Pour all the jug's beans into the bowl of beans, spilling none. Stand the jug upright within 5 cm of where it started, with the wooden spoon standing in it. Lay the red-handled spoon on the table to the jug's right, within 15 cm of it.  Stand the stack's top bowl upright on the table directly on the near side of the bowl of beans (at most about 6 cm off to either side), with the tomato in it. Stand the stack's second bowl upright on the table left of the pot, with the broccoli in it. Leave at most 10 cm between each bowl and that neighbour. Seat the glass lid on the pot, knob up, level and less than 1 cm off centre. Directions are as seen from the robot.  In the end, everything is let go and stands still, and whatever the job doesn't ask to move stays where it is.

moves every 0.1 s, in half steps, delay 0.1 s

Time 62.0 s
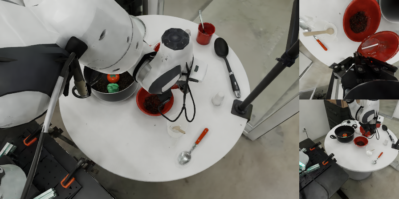C563 R530685350516597517454492588004e454544289

R343476339498450498497
R336476343498452498497
R334476341498454498497
R345480349496456499497
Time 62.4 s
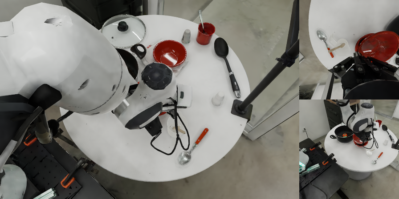C563 R509686324512597521433493574004e452534272

R358486360495460497497
R388516395497468496497
R413544428498476498497
R445572461498484498497
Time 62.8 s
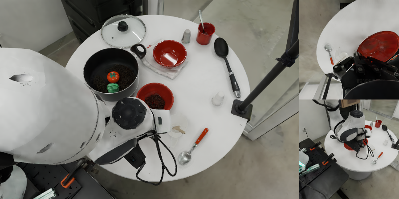C563 R496689308510597521424494565004e451532265

R468594486500490498497
R482588502500492500497
R489576508
R499556506
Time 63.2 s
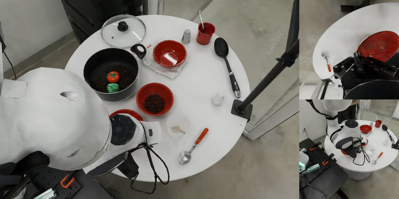C563 R491702306509597521422494562004e457540268

R503542504
R504524501
R500512500
R500504500500498498527
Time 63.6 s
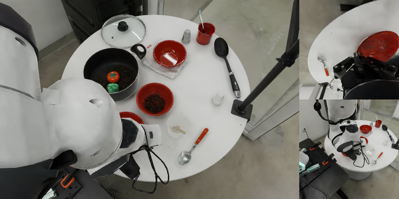C563 R492705307509597521421494562004e460544270

R498502500500498498527
R496502501500498498524
R496502499500498498515
R494500499500498500506
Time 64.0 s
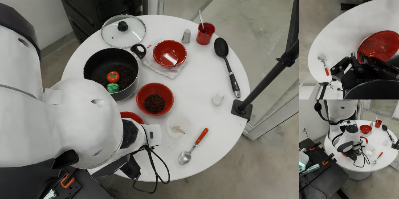C563 R492706307509597521421494561031e460545270

R494500499
R496498499
R498498498
R498498498
R498498498
R498498498
R498498498
R498498498
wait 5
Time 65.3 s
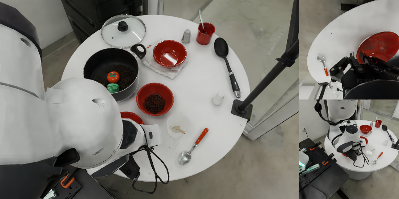C563 R491706307509597522421494561031e460545270

R498496502
R498496502
R498496502
R498496502
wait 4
R500474500
R500450500
R508432517498508498500
R512422530494514499500
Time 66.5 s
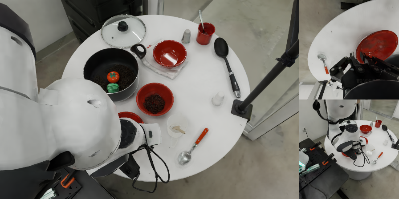C563 R492701308511597523421494561031e458542270

R522438565490526502500
R533458597488538502500
R539474625488546501500
R547488637488548501500
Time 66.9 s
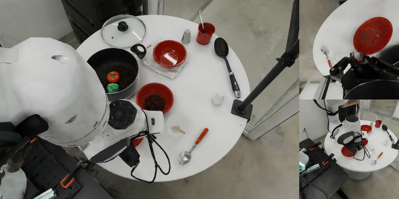C563 R496693318514597519430496571031e451535279

R556496641487550499500
R564498640487552499500
R572500646485558497500
R578506657485560497500
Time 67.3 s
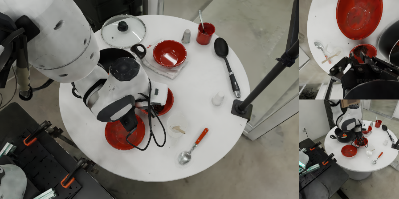C563 R504688341518598508452502588031e440536301

R581510669487562497500
R584514676487562495500
R583522669487558495500
R581530663487552495500
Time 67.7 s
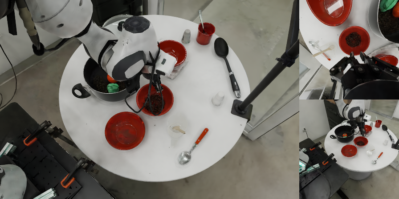C563 R513686364520598497479507598031e433545317

R575542652491542494500
R570552647492532493500
R561562632493522495500
R551568624495514497500
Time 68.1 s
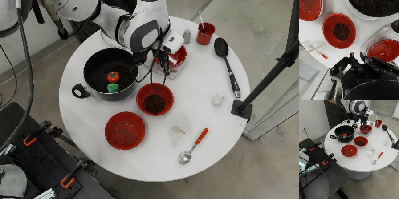C563 R522687380520597491494511599031e432557325

R536564603497508496500
R524558585
R513546561
R503532544
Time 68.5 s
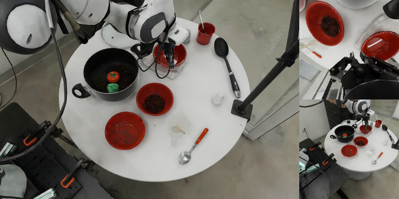C563 R527693390522597489497512599031e435571328

R495524534
R490518529
R485518526
R485518524
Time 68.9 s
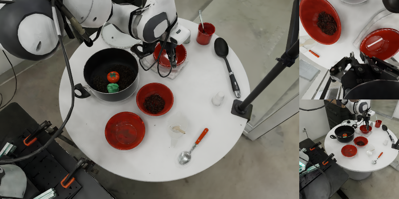C563 R528694391522597489497512599031e436575328

R487516523
R490512519
R494504511
R499500504
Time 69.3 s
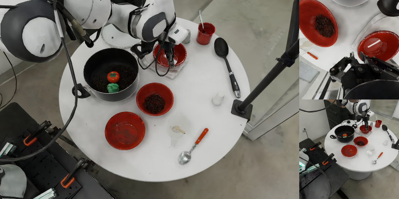C563 R526697394521597489498512599031e435578329

R502496498
R503494495
R501496496
R499496496
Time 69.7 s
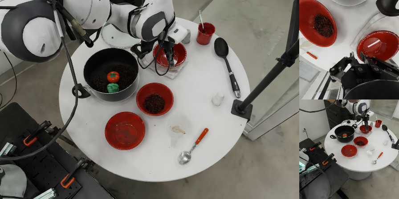C563 R527696394522597489498512599031e435579330

R498498498
R498498498
R498498498
R498498498
R498498498
R496514501
R495530505
R495540507
R498546509
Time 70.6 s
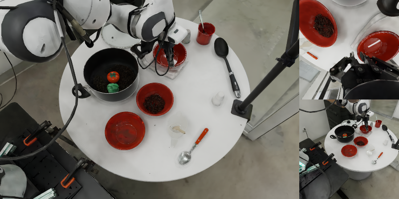C563 R526698394521597488498513599031e435579330

R502544510
R506540511
R506530511
R508520511
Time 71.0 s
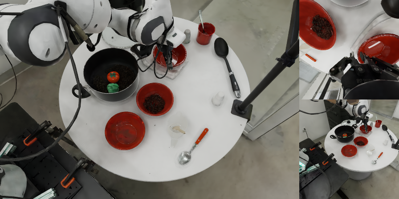C563 R525702393521597487498513599031e435582330

R506514511
R506510511
R506510511504500499470
R504510509504500499470
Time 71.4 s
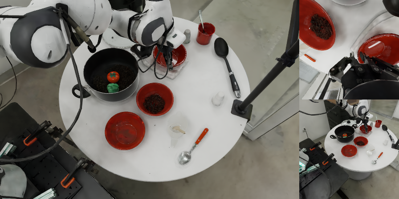C563 R526703394521597488498513599027e436584329

R506510507502500500474
R505508505502500500483
R503506504502500498492
R500506500
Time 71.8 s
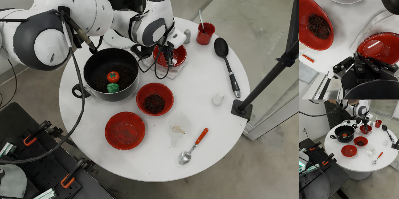C563 R526703395521597489498512599005e436585329

R498506500
R498506500
R498506500
R498506500
R498506500
R498506500
R498504498
R498504498
R498504498
R498504498
R498504498
R498504498
R498504498
R498504498
R498504498
R498504498
R498504498
R498504498
R498504498
R494494491
R491484486
R488470484515500501496
